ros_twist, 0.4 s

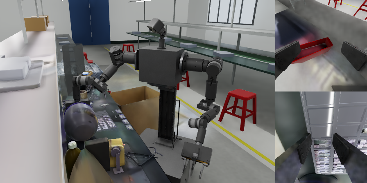R 568 -388 19, 1 0 -100, -75 66 0, 42. L 570 400 -100, 75 1 -66, 0 -100 -1, 86. Base. Head -43 49. Camera 1559 585 730, -83 -44 -34, -46 89 0

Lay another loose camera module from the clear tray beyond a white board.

right_twist: {linear: {x: 0.003, y: 0.002, z: -0.006}, angular: {x: 0.01, y: 0.01, z: 0.00}}
right_gripper: {position: 0.028}
left_twist: {linear: {x: 0.000, y: 0.000, z: 0.000}, angular: {x: 0.00, y: 0.00, z: 0.00}}
left_gripper: {position: 0.086}
cmd_vel: {linear: {x: 0.000, y: 0.000}, angular: {z: 0.000}}
head: {pan: 0.00, tilt: 0.00}
